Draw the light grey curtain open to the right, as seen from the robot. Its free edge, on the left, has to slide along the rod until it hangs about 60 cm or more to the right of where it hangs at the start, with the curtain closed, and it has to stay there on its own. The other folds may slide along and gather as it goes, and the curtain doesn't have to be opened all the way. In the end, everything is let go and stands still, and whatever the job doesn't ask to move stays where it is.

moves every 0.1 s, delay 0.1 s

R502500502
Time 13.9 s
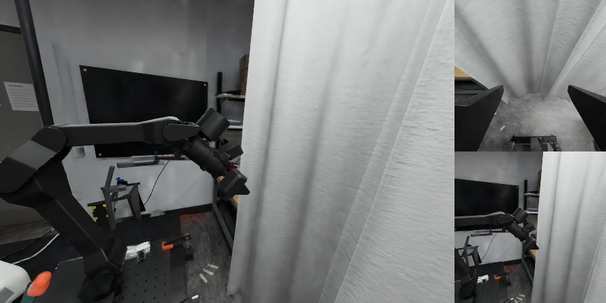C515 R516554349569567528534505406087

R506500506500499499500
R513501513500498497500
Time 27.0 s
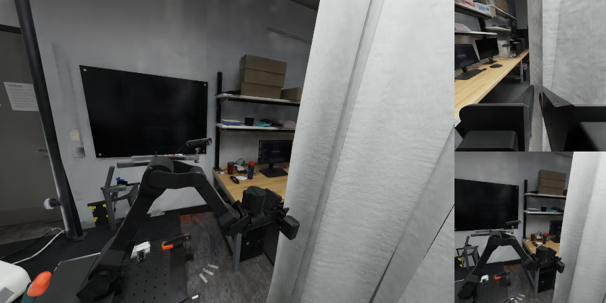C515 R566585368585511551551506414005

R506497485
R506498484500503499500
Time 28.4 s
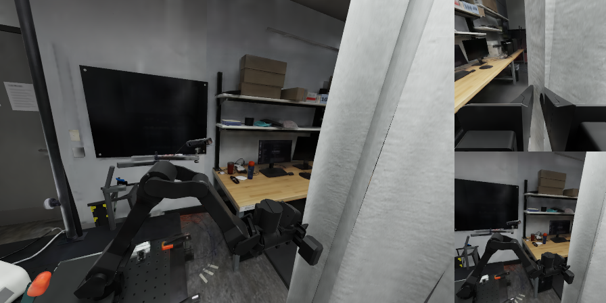C515 R574585349589511545544506410006

R506498484500502500500
R506498485500503500500
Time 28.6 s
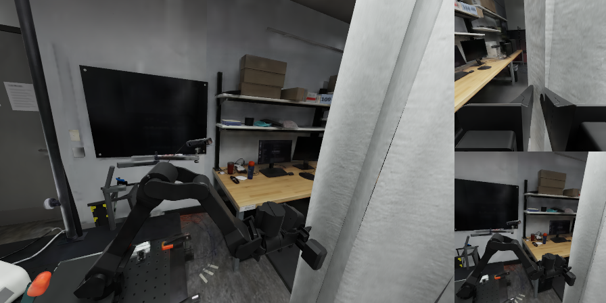C515 R575585346589511544543506410007

R506497484500503499500
R506497484500503499500
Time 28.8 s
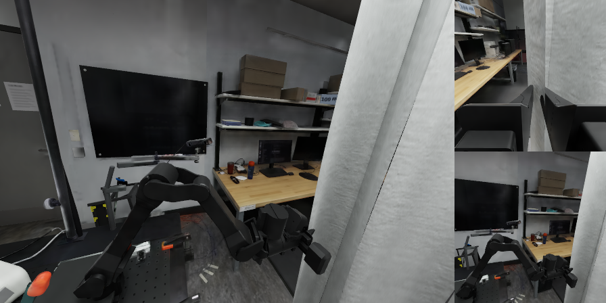C515 R576585344590511543542507410007

R506498483500503500500
R506499484500503500508
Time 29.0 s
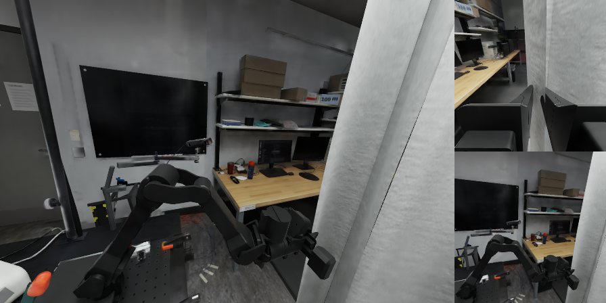C515 R577585341590511541541506409007

R506498484
R506499483500503500500
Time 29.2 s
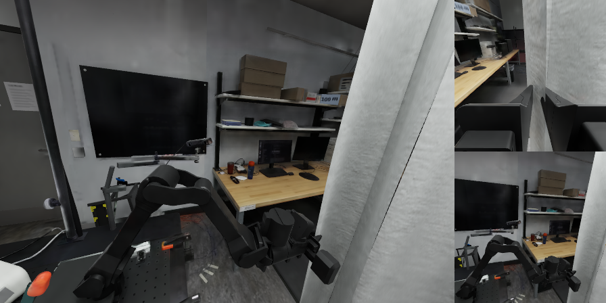C515 R578585338591511540540506408008

R506498484
R506498484501503499500
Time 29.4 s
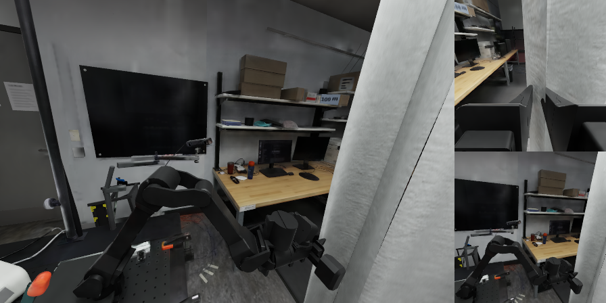C515 R579585335591511539539506408008

R506498484501503499500
R506498483500503500500
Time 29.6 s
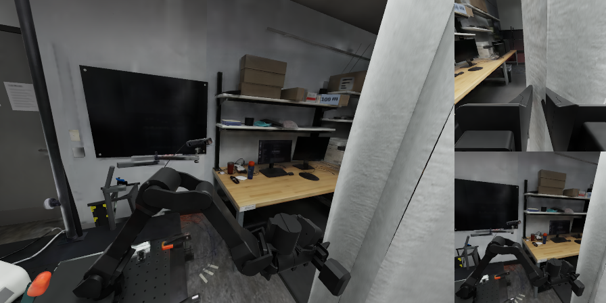C515 R580585333592510538538506408009

R506498484500503500508
R506498484
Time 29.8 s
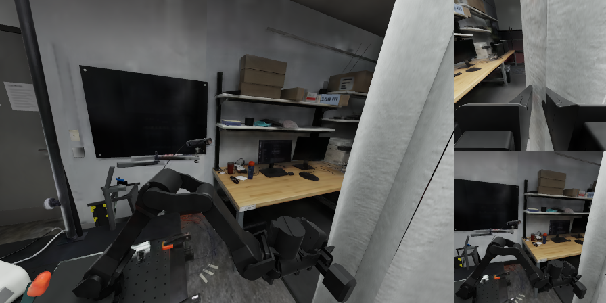C515 R581585330592511537536507407009

R506499483500503500500
R506499483500503500500
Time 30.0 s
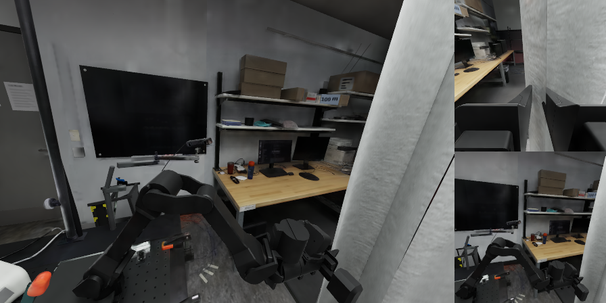C515 R582585327593511536535507407010

R506498484500503499500
R506499483500503499500
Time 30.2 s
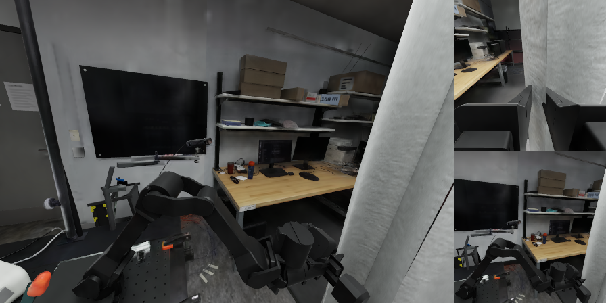C515 R584585324593511534534507406010

R506499484500503500500
R506499484500503500508
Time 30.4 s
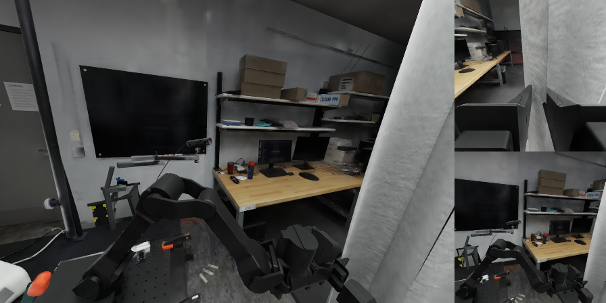C515 R585585322594510533533506406010

R505499484500503500500
R503499489
